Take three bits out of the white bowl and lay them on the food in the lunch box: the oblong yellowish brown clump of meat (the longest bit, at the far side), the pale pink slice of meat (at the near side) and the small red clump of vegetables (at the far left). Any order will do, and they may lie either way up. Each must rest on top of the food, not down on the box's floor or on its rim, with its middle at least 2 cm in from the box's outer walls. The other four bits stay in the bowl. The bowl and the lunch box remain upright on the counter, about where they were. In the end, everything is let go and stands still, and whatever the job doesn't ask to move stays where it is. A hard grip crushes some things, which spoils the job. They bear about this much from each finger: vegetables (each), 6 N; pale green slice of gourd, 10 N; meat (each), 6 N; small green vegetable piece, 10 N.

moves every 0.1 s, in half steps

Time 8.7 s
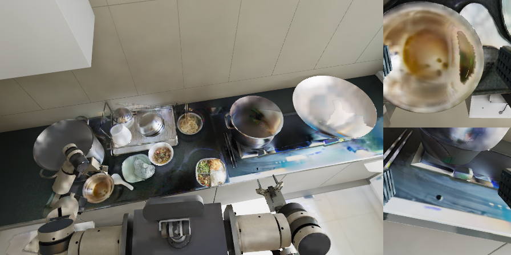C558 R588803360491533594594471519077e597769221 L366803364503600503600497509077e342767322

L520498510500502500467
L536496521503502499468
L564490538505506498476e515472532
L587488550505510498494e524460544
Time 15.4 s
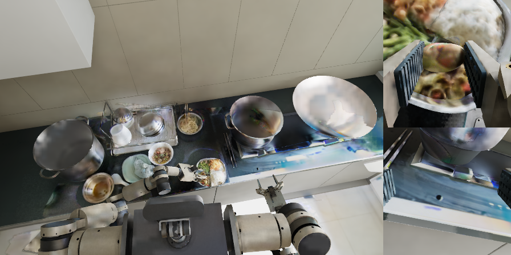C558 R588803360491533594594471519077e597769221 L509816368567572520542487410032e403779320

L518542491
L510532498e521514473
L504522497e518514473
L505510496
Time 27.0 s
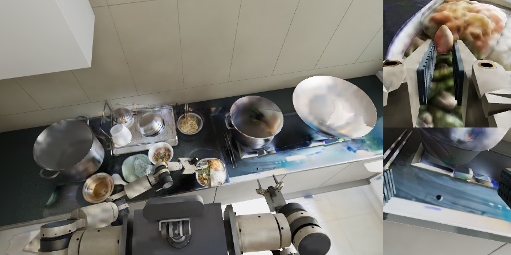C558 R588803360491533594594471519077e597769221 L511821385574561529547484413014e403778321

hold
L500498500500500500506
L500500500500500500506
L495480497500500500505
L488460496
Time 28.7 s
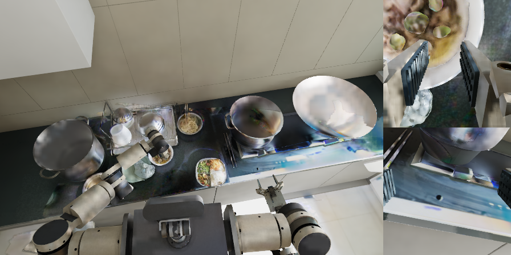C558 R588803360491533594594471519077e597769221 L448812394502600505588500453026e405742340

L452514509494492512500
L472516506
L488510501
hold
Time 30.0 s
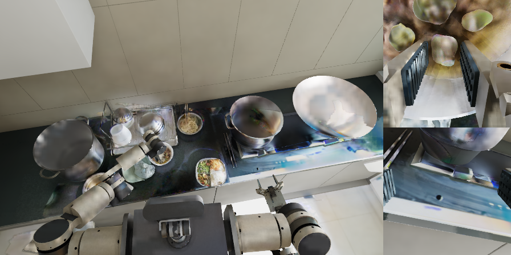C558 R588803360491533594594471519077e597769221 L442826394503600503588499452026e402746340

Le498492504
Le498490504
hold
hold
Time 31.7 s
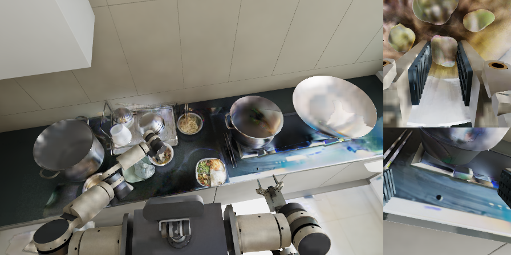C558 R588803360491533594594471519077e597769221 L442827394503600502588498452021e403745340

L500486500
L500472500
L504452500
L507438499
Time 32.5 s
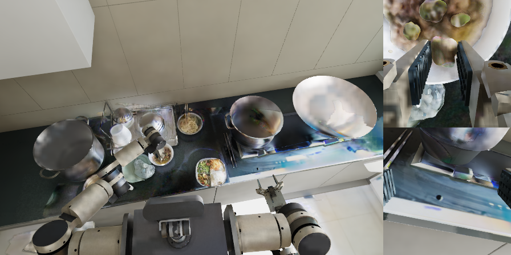C558 R588803360491533594594471519077e597769221 L444813393503600502588498452021e403739342

hold
hold
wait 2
L523498494503504495500
L547496488507506490500
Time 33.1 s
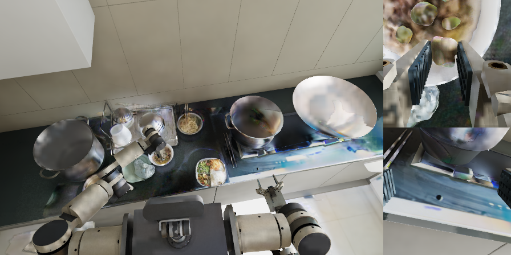C558 R588803360491533594594471519077e597769221 L448812392506600504587497450021e402742341

L570496482513512484500
L584498478516518477500
L587496476519522472500
L587498476520524470500
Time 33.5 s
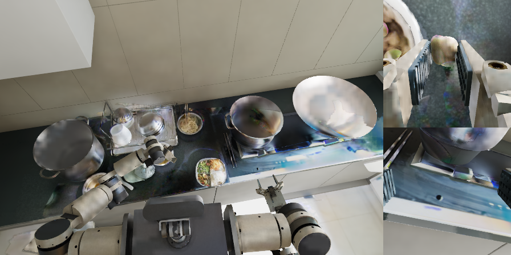C558 R588803360491533594594471519077e597769221 L466811388526595515577489437021e398755338

L585500475520524470500
L583500475521524468500
L584504476521524468500
L585506475522524471500e506566454
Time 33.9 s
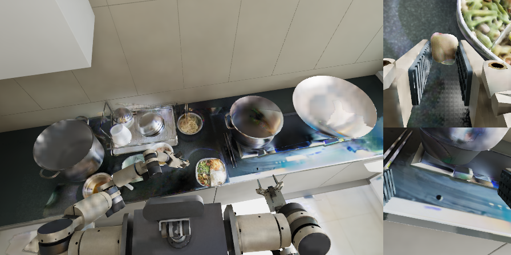C558 R588803360491533594594471519077e597769221 L486811383552582524560484422021e395768332

L585508472518522473500e520560449
L587508471516520474500
L575518478512514481500
L564528481508510489500
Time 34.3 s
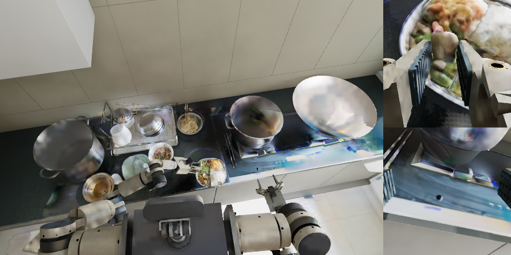C558 R588803360491533594594471519077e597769221 L504813379568569525546485413021e399777323

L544534489505506494500e532518469
L524542497e530514473
L514532498
L504522500
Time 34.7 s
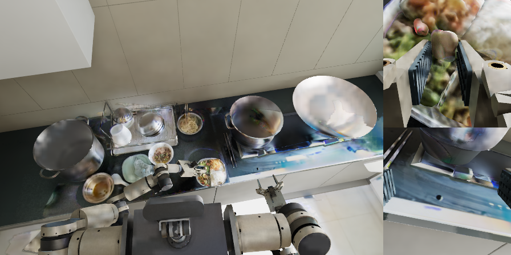C558 R588803360491533594594471519077e597769221 L509821378570567524545486412021e404779319

L502510501
hold
hold
hold
L500500500500500500506
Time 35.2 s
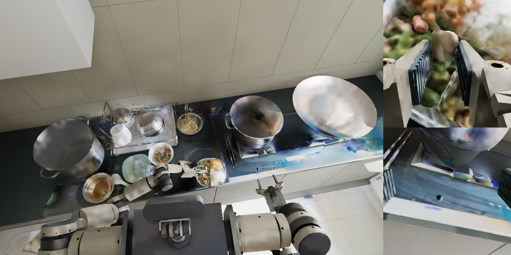C558 R588803360491533594594471519077e597769221 L509822378570567524545485412021e404779319

L500500500500500500506
L496482498500500500505
L492464498
L485440494500500500540
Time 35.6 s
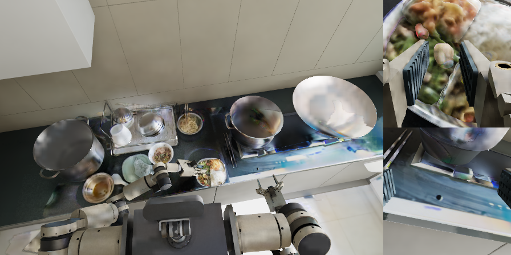C558 R588803360491533594594471519077e597769221 L508816377570567524545485412031e403779320

L479418489500500500540
L480424487500500500533e498494508
L482436486500500500514e500494504
L489456490
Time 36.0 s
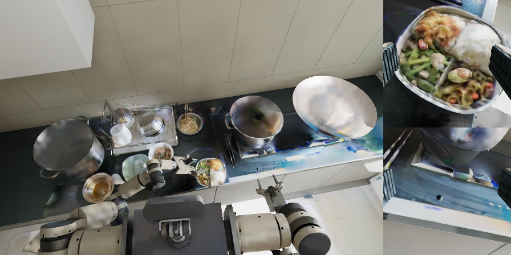C558 R588803360491533594594471519077e597769221 L504801374570568524545485412069e402777322

L491472495
L495486497
hold
hold
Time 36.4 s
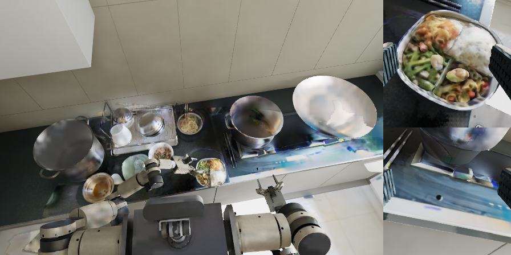C558 R588803360491533594594471519077e597769221 L503798374570567524545485412069e402776323

hold
hold
hold
hold
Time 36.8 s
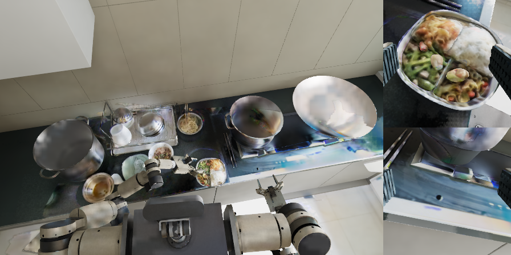C558 R588803360491533594594471519077e597769221 L503798374570567524545485412069e402776323

hold
hold
hold
hold
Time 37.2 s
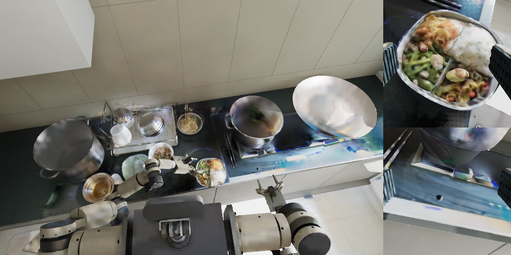C558 R588803360491533594594471519077e597769221 L503798374570567524545485412069e402776323

hold
hold
hold
hold
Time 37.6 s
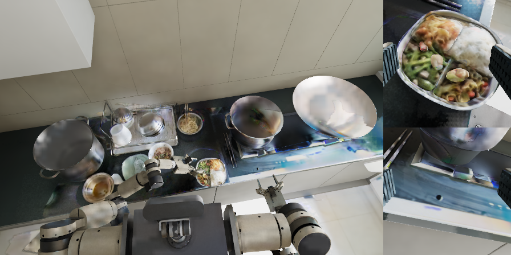C558 R588803360491533594594471519077e597769221 L503798374570567524545485412069e402776323

done
